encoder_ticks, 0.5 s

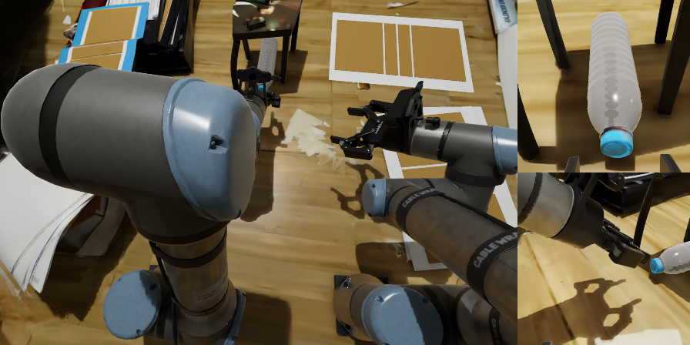R joints -87 -91 -147 11 137 -38, 411 -163 201, 43 75 -50, 87 -50 0, 87. L joints -98 -118 -132 32 93 -2, 584 43 90, 78 -7 -62, -9 -100 0, 55. Camera 80 -5 757, 34 5 -94, 5 -100 -3
1061,1013,378,2175,3603,1618,87,930,704,547,2409,3101,2023,55

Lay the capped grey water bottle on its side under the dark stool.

1061,1013,378,2175,3603,1618,88,924,877,471,2314,3106,2018,55
